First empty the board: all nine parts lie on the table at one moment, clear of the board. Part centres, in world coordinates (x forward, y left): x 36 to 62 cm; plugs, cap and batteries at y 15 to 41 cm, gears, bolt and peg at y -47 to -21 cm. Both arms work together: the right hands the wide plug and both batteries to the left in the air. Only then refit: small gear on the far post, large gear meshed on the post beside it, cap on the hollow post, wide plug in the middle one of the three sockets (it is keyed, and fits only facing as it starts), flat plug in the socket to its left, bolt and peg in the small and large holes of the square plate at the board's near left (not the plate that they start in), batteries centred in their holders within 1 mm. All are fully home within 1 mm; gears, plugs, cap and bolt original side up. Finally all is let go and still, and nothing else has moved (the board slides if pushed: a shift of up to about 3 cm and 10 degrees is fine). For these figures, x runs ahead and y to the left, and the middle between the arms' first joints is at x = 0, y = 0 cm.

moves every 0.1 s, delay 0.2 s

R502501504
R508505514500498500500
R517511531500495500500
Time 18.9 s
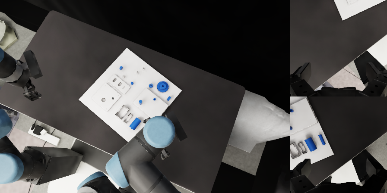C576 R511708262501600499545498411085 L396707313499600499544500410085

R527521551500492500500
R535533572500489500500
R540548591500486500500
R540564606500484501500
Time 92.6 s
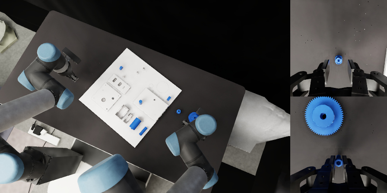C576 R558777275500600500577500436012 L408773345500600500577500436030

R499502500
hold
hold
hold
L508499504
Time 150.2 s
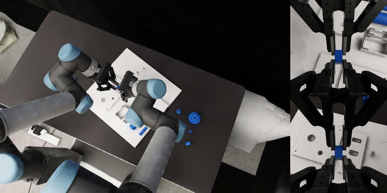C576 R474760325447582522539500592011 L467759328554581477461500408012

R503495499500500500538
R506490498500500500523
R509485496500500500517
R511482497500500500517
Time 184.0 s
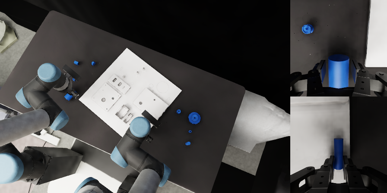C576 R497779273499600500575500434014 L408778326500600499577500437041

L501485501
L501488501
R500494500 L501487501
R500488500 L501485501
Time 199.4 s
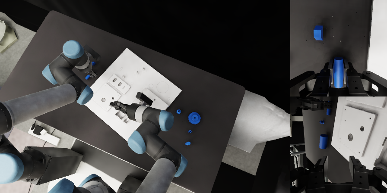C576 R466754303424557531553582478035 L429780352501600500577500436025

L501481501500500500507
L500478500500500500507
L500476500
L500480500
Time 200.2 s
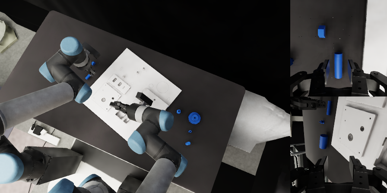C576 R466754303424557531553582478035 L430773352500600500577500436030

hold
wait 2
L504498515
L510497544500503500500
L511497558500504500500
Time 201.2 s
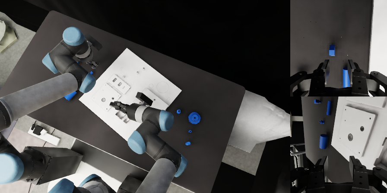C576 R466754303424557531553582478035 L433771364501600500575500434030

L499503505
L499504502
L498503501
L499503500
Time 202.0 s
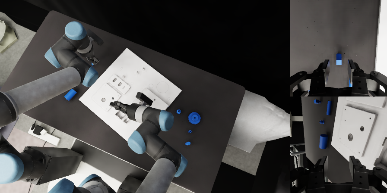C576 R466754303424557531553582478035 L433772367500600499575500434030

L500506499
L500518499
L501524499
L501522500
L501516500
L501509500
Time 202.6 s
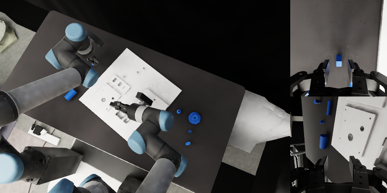C576 R466754303424557531553582478035 L433775367500600500575500434030

L501505500
L500502499
hold
hold
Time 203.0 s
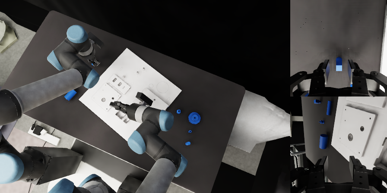C576 R466754303424557531553582478035 L433778367500600500575500434030

hold
R503501500499500499500
R512507500497500496500
R525514501493500491500
R543523502490501485500
R563531502486502479500
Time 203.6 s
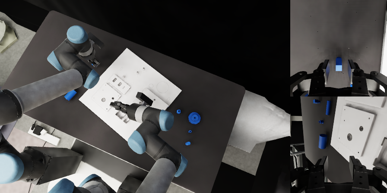C576 R467755303425559530554581477035 L433778367500600499575500434030

R582536502483504473500
R600538502480506468500
R616537501479509464500
R627533500478511462500
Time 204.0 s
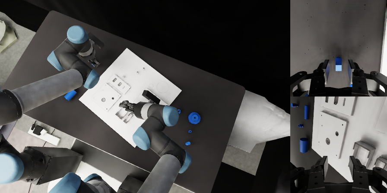C576 R482763303438575523567566467035 L433778367500600499575500434030

R601524500483509470500
R604518498484511470500
R605513497485512470500
R608508496486514469500
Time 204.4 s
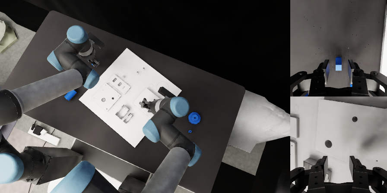C576 R509770303463592513579538453035 L433778367500600499575500434030

R605504495487514470500
R592500494489513474500
R571499495492510480500
R547498496495507487500
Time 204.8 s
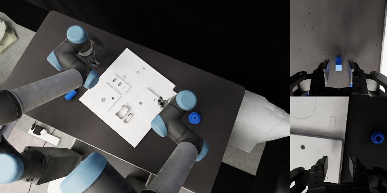C576 R533772302488599504580512441035 L433778367500600499575500434030

R528499498497505492500
R515499499498503496500
R508500500
R505500500
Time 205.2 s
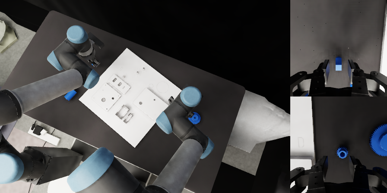C576 R544772301499600500577501437035 L433778367500600499575500434030

R503500500
R502500500
hold
hold
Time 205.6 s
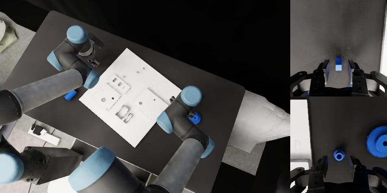C576 R545772301500600500577500436035 L433778367500600499575500434030

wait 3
R500506500
R500517500
R500523500
R499521500
R499515500
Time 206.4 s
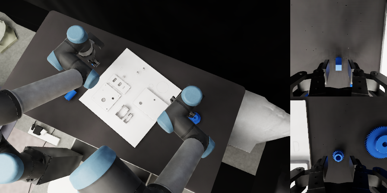C576 R545774301500600500577500436035 L433778367500600499575500434030

R499509500
R499505500
R499503499
R498502499
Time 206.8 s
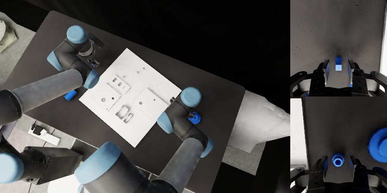C576 R545777301500600500577500436035 L433778367500600499575500434030

R498501499
hold
hold
hold
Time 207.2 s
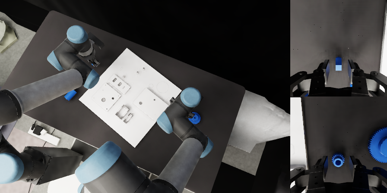C576 R545778301500600500577500436035 L433778367500600500575500434030

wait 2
R501499501500500500466 L500501500500500500470
R501500501500500500466 L500501500500500500470
R501500501500500500466 L500501500500500500470
hold
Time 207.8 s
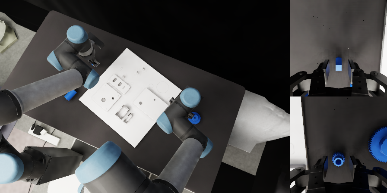C576 R545778301499600500577500436035 L433778367500600500575500434030

R500500501500500500473 L500501500500500500479
R500500500500500500487 L500501500500500500491
R500495500500500500486 L500495500500500500491
R500490500500500500486 L500489500500500500491
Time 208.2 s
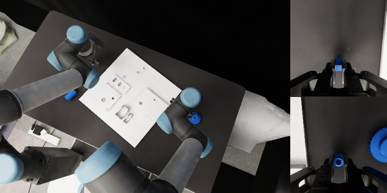C576 R545778301500600500577500436014 L433778367500600500575500434009

R500484500 L500483500
R500485500 L500484500
R500488500 L500487500
R500492500 L500490500
R500495500 L500493500
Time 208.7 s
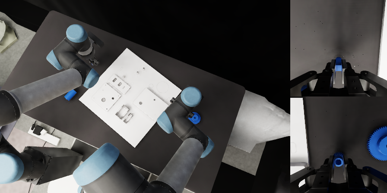C576 R545775301499600499577500436014 L433775367500600499575500434009

R500497501 L500495500
L501496501
L501497501
L501499500
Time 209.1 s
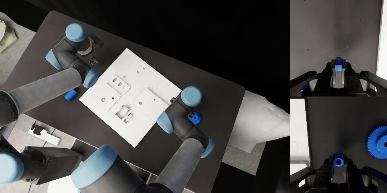C576 R545774301500600500577500436014 L433774367500600500575500434009

L500500500
hold
hold
hold
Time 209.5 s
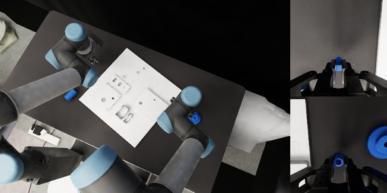C576 R545774301500600500577500436014 L433773367500600500575500434009

L520500487
L562497456500499500491
L600495422500498500491
L591495428
L585495426
L556497447
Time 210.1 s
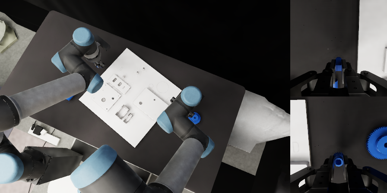C576 R545774301500600500577500436014 L448772356500600500576500435009

L535498465
L518499480
L508500489
L503500494
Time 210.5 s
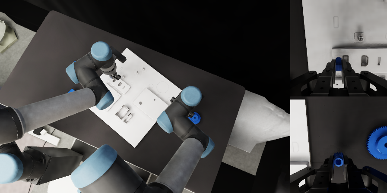C576 R545774301500600500577500436014 L461772345500600500576500435009

L501500497
hold
hold
hold
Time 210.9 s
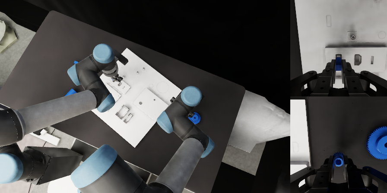C576 R545774301500600500577500436014 L462771343500600500576500435009

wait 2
L500502501
L499503500
L499504500500499500491
L499505500
L499506500
L500506500
L500507500
L500507500
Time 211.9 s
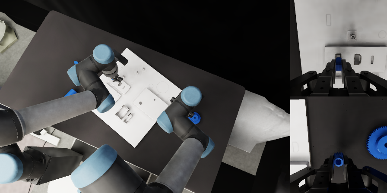C576 R545774301500600500577500436014 L462772343500600500577500436009

L500506500
L499506500
L499505500
L500505500
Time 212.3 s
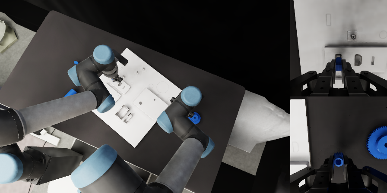C576 R545774301500600500577500436014 L462773343500600500577500436009

L500504500
L500504500
L500504500
L500503500
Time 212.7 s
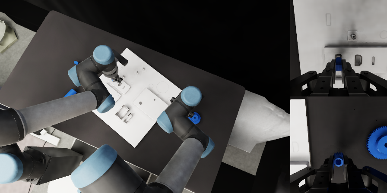C576 R545774301500600500577500436014 L462773343500600500577500436009

L500503500
hold
hold
L499501500
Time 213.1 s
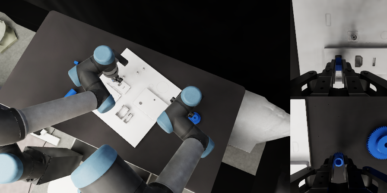C576 R545774301500600500577500436014 L462774343500600500577500436009

L499501500
hold
L499501500
L499501500
L500502500
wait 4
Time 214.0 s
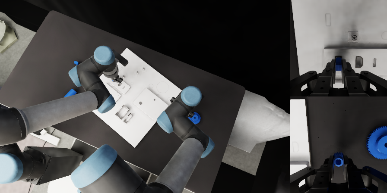C576 R545774301500600500577500436014 L462775343500600500577500436009

hold
L500501500
L500502500
hold
L500502500
L500503500
L500503500
L500503500
L500502500
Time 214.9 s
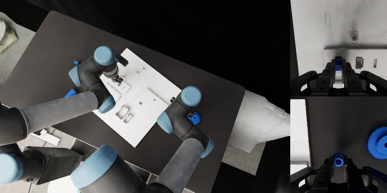C576 R545774301500600500577500436014 L462776343500600500577500436009

L500502500
hold
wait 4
L500501500501500500514
L500501500501500500509
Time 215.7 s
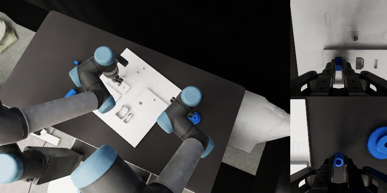C576 R545774301500600500577500436014 L462776343500600500577500436009

L500501500501500500509
L500501500500500500509
L500495500500500500521
L500488500500500500512
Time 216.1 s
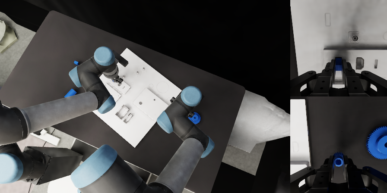C576 R545774301500600500577500436014 L462777343500600500577500436021

L501482500500500500514
L501477501501500499514
L502479501501500499507
L503483502
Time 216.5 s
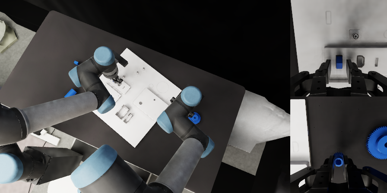C576 R545774301500600500577500436014 L461775343499600500577500436032

L503488502
L503491502
L503493502
L503493502
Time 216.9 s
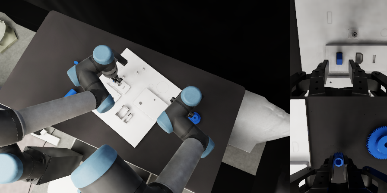C576 R545774301500600500577500436014 L461772343499600500577500436033

L503494502
L502495501
L502497501
hold
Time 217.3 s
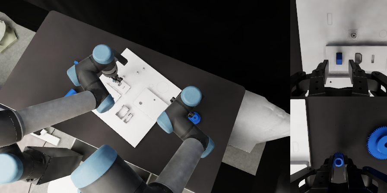C576 R545774301500600500577500436014 L462771343500600500577500436033

hold
hold
L499502499
L499502499
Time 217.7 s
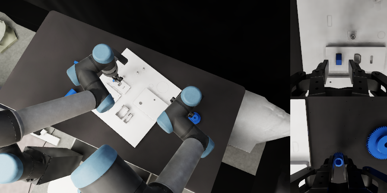C576 R545774301500600500577500436014 L462771343500600501577500436033

L499502499
L499502499
L499502499
hold
L498501501500499500500
L495501503500495500500
L490501507500489500500
L484501512500482500500
L477501517499474500500
L470500521499467500500
L463500525500460500500
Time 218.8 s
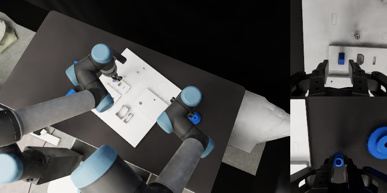C576 R545774301500600500577500436014 L460771344500600501583500444033

L457500527500455500500
L452500529500450500500
L448499530500446499500
L444499530500443499500
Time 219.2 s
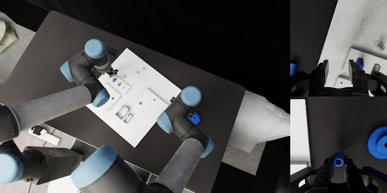C576 R545774301500600500577500436014 L451771350500600500597500474033

L442499530500441499500
L441499528500440499500
L441498527500441500500
L441498525500442500500
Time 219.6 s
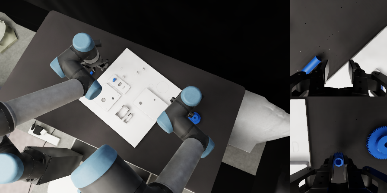C576 R545774301500600500577500436014 L438772357500600500598500521033

L443498522500444500500
L445498520500447500500
L449499517500451499500
L454499514500456499500
